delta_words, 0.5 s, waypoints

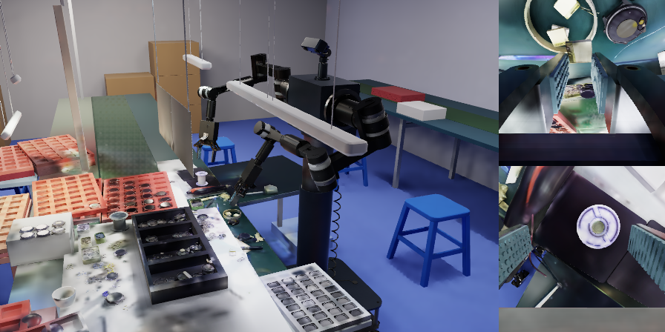R -226 754 2148, -12 98 -19, -85 0 53, 82. L -73 816 1775, -52 85 -8, 15 0 -99, 21. Camera 896, 0 34 94, 100 0 0

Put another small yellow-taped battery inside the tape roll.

R right 0 open 2 L right 9 down 54 away 16 cw 1 open 13
